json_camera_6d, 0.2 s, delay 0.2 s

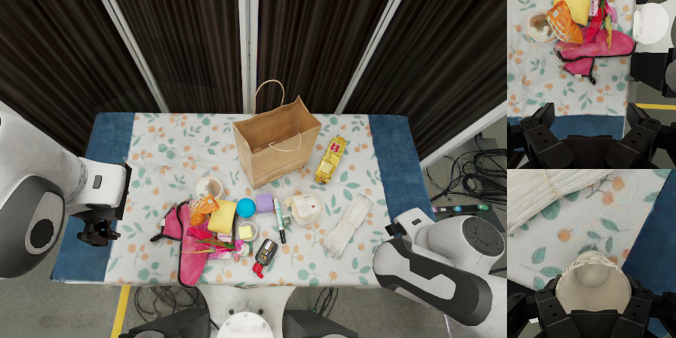R 395 240 766, 1 39 92, 91 -39 15, 67. L -283 94 574, 3 40 92, 0 92 -40, 85. Camera 873, -1 -39 -92
{"right": {"position": [0.395, 0.240, 0.766], "rotation": [-0.417, -0.837, 0.354, 0.909, -0.387, 0.155], "gripper": 0.067}, "left": {"position": [-0.283, 0.094, 0.574], "rotation": [1.000, -0.008, -0.028, -0.004, 0.918, -0.397], "gripper": 0.085}}

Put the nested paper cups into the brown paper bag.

{"right": {"position": [0.395, 0.232, 0.744], "rotation": [-0.412, -0.837, 0.360, 0.911, -0.385, 0.149], "gripper": 0.067}, "left": {"position": [-0.283, 0.094, 0.574], "rotation": [1.000, -0.008, -0.028, -0.003, 0.918, -0.397], "gripper": 0.085}}
